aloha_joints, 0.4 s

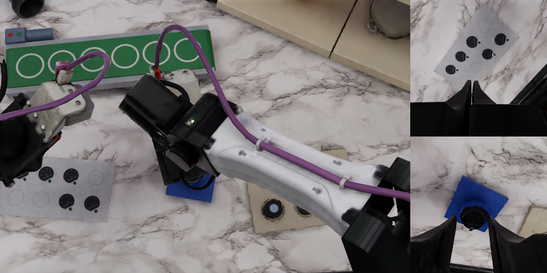R joints 53 121 94 -47 12 33, 274 39 50, 31 10 -94, 31 -95 1, 43. L joints -4 76 60 -58 20 47, 249 257 132, 23 -35 -91, -81 -59 1, 0. Camera 23 18 853, 35 0 -94, 3 -100 1
[-0.075, 1.325, 1.054, -1.014, 0.341, 0.813, 0.00, 0.928, 2.105, 1.634, -0.819, 0.208, 0.577, 0.50]

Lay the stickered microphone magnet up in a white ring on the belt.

[-0.075, 1.324, 1.054, -1.014, 0.341, 0.813, 0.48, 0.928, 2.105, 1.632, -0.819, 0.208, 0.577, 0.21]
